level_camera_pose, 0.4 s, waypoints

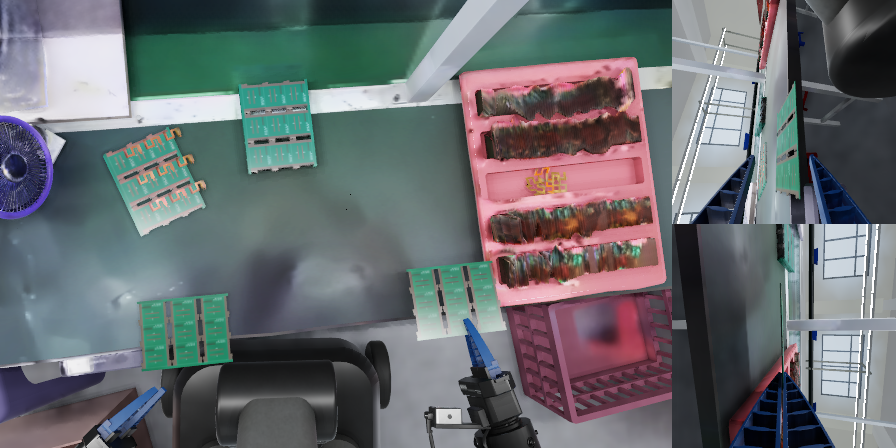R 303 779 -129, -28 23 93, -2 -97 23, 1. L -200 833 -235, 70 18 69, 2 96 -27, 49. Camera 862, 11 99 5, 99 -11 0
R576695218472523593498403523001 L450708191570518569502596473049

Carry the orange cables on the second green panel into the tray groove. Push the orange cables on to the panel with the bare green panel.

R571706215472516595499401517000 L450708191570518569502596472050
